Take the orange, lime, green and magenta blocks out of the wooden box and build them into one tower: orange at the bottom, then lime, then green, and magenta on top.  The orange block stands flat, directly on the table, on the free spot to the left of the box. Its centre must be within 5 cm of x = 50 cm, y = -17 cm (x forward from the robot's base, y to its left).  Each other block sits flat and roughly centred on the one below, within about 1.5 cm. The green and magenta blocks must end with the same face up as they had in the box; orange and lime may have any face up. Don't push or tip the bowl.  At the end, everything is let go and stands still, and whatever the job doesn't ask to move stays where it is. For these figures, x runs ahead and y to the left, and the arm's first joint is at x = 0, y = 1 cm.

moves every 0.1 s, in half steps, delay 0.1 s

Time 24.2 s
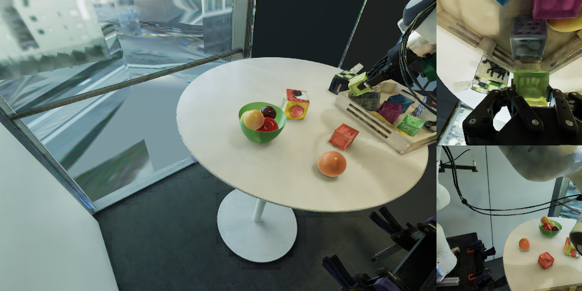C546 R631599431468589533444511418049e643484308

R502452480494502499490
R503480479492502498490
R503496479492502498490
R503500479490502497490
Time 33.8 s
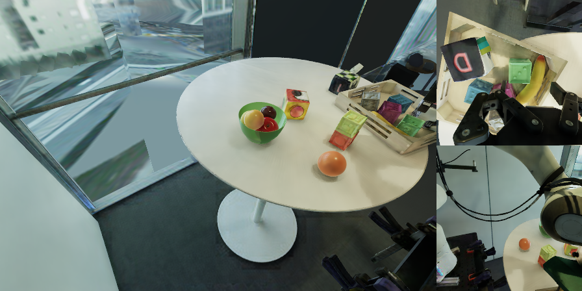C546 R658596388503600498425501434079e637468289

R510520506503498506500
R509520505503498506500
R509520505501498507500
R505516503501496507500
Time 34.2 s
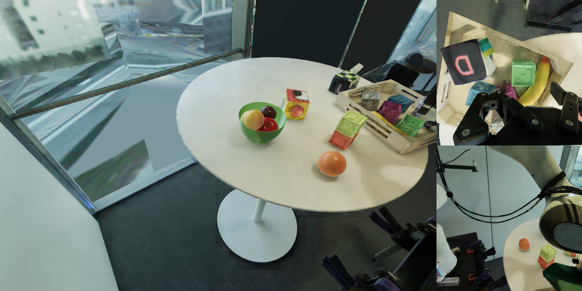C546 R660598388502600499425501434079e638469290

R502510504501496505500
R500506504501496505500
R499504506501496505500
R497504505501496505500
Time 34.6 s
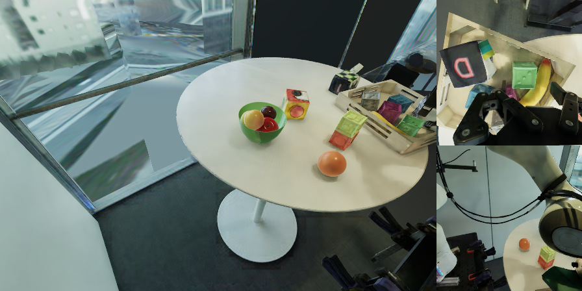C546 R660600388502600499425501434079e638469291

R497504505501498505500
R500504504
R502504504
R501502503
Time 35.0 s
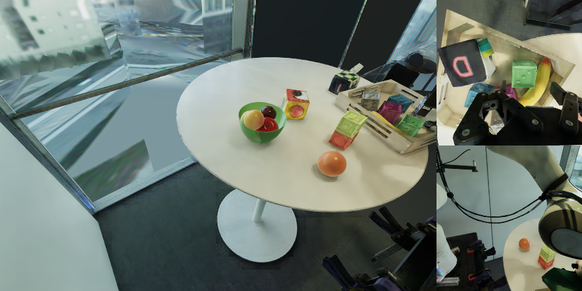C546 R660600388500600499426499433079e638469291

hold
R498500503
R498498503
R498498503
hold
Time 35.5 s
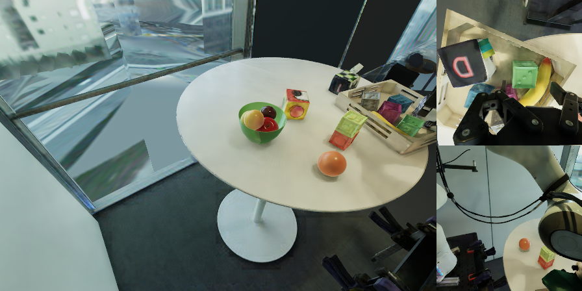C546 R660600388499600500426499433079e638469291

hold
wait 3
R498518499
R496536500
R496560500
